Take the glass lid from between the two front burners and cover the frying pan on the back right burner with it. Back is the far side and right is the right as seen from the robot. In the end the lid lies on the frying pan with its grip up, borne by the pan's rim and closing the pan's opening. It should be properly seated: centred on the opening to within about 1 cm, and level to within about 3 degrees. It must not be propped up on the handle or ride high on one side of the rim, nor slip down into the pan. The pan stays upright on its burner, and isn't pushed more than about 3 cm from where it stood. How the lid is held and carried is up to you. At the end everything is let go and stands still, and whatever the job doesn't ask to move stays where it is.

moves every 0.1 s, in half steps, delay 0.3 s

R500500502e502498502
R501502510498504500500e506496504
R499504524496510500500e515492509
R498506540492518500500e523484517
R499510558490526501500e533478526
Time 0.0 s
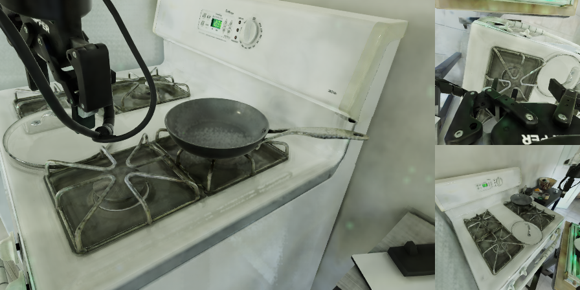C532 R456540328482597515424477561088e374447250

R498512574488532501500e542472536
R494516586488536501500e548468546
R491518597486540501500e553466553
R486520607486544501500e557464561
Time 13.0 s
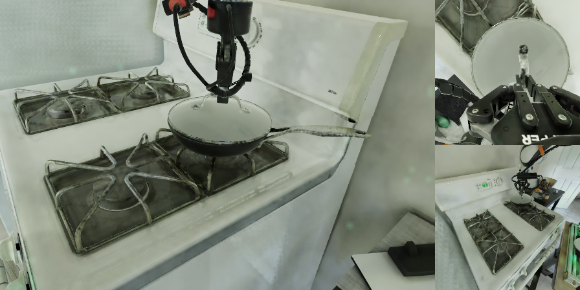C532 R505557384497600495503505600016e422445313

R496506498
R496506498
R498506498
R498506500
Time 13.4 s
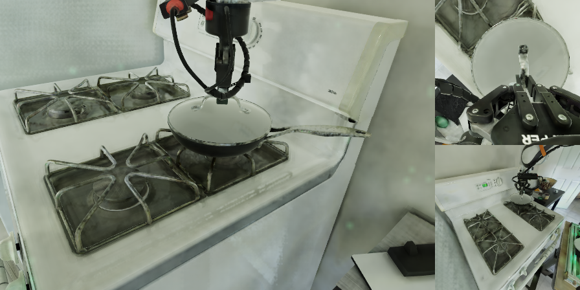C532 R504557383499600497503503600016e421445312

R498506500
R498506500
R498506500
R498506500
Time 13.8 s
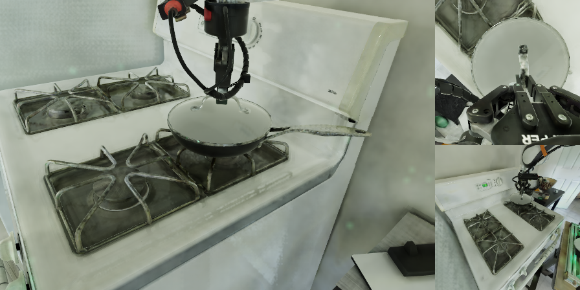C532 R504557383500600498503502600016e421444311

R498506500
R498506500
R498506500498500502523
R498506500498500502523
R498506500498500502523
R502502500498500500515
R506496502500500500505
R508492502
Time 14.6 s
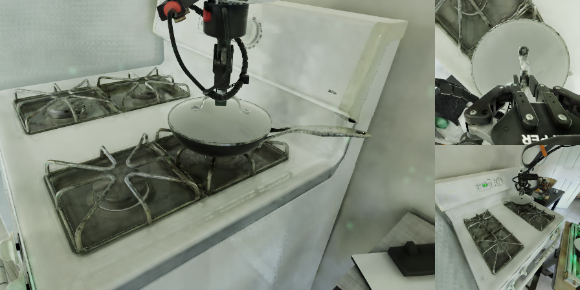C532 R503559383499600497503503600037e421444311

R508492502
R506492504
R504492504
R502494504
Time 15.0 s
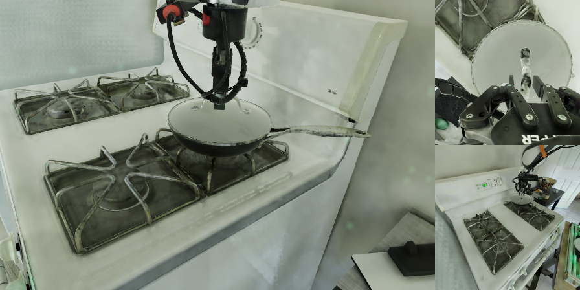C532 R503559383499600497503503600039e421444311

hold
hold
R498460498498500500531
R500420500498500500531
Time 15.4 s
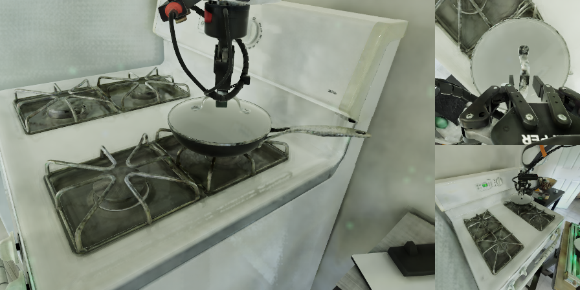C532 R504558383499600497503503600039e421444311

R500376500500500500540
R500346496500500498537
R498380492500502498527
R497426490500502496518
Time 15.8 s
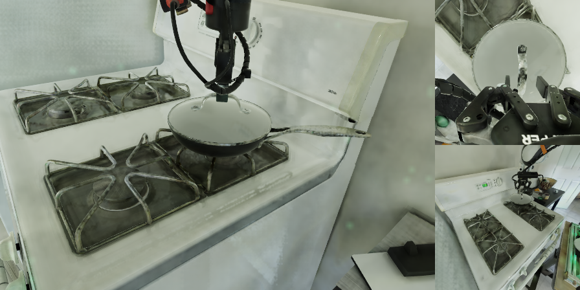C532 R504551384498600497502503600061e420444310

R499474488498502496508
R501504488
R501510488
R501510488
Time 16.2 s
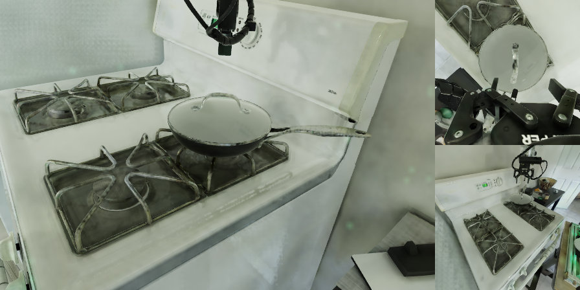C532 R504535385498600499502501600088e418442306

R501508490
R502504494
hold
hold
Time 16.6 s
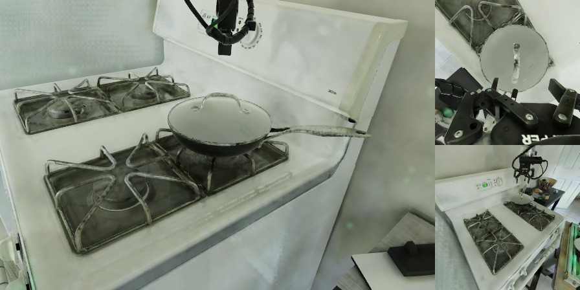C532 R504536384498600497502503600088e417442306

hold
hold
hold
hold
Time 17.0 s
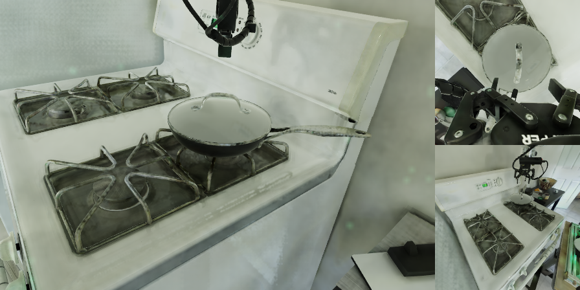C532 R504536383499600496503504600088e417442306

hold
hold
hold
hold
hold
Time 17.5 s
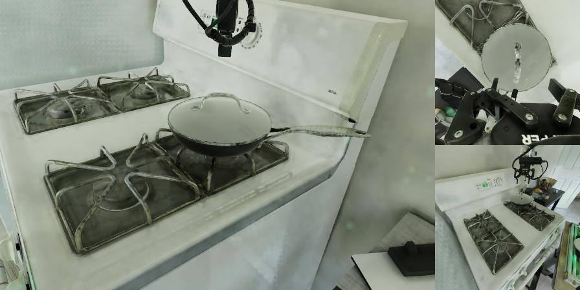C532 R504536384499600497503503600088e417442306

hold
hold
hold
hold
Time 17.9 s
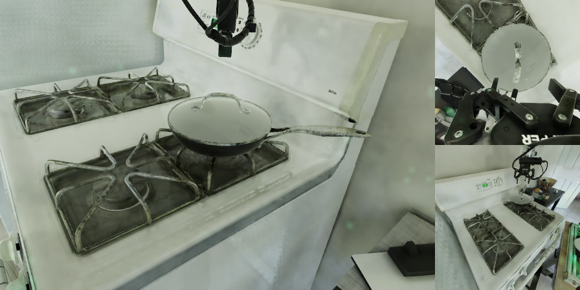C532 R504536384499600497503503600088e417442306

done
